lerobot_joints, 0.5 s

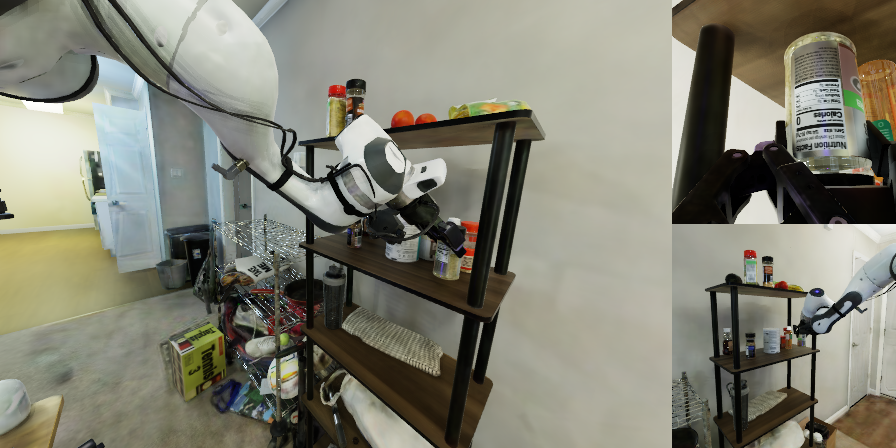R joints -17 27 3 -92 -42 160 53, 812 -208 92, 61 -38 -69, 53 85 0, 55. Camera 289 -383 247, 67 71 -22, 73 -68 2
{"j1.pos": -16.6, "j2.pos": 26.9, "j3.pos": 3.0, "j4.pos": -91.5, "j5.pos": -42.0, "j6.pos": 160.1, "j7.pos": 53.2, "grip.pos": 63}

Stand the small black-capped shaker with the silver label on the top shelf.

{"j1.pos": -16.8, "j2.pos": 26.3, "j3.pos": 3.0, "j4.pos": -92.4, "j5.pos": -42.1, "j6.pos": 160.2, "j7.pos": 53.2, "grip.pos": 17}
